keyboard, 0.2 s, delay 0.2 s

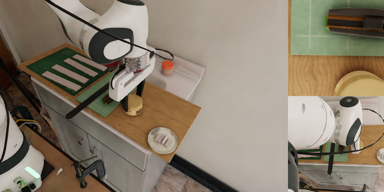R -6 478 459, 1 100 0, 55 0 84, 69. Camera 533, 5 70 72, 100 -7 0

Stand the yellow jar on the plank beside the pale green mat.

> x13
